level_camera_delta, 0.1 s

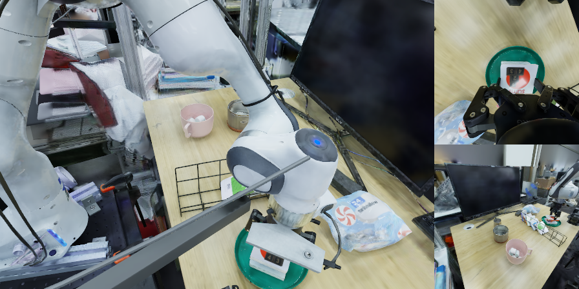R 135 613 320, -6 100 2, -91 -6 41, 87. Camera 667, 0 66 75, 100 0 0

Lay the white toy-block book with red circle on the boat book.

R499518500500500500488
